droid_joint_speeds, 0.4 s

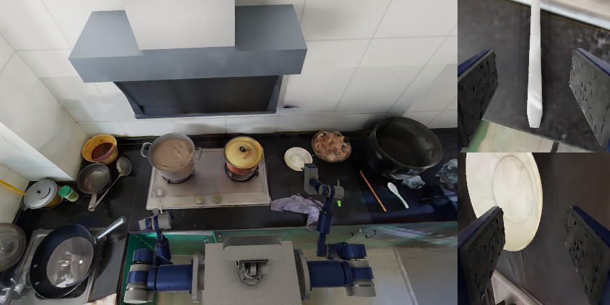R joints -81 84 104 -117 12 85 81, 558 -367 84, 68 -1 -73, -73 0 -68, 40. L joints -85 -101 103 -147 26 119 -9, 329 437 55, 38 12 -92, 30 -95 -1, 48. Camera -86 47 1338, 54 1 -84, -2 -100 -3

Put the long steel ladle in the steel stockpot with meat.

[0.00, 0.00, 0.00, 0.00, 0.00, 0.00, 0.00, 0.54, 0.14, -0.01, 0.04, -0.03, 0.04, -0.20, -0.01, 0.51]
